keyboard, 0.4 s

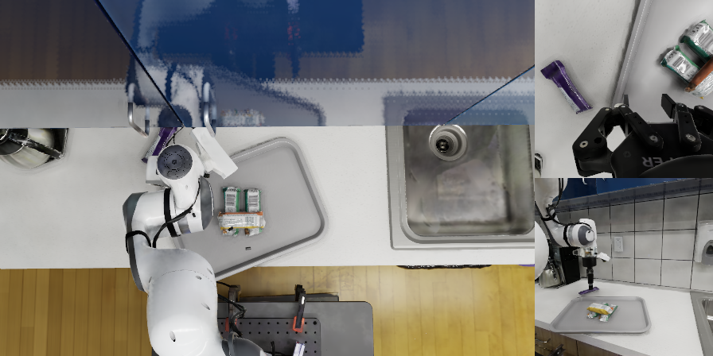R -179 1313 151, -2 100 0, 62 1 -78, 56. Camera 1414, 1 99 12, 100 -1 0

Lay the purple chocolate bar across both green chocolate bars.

> a76 f7 w65 q16
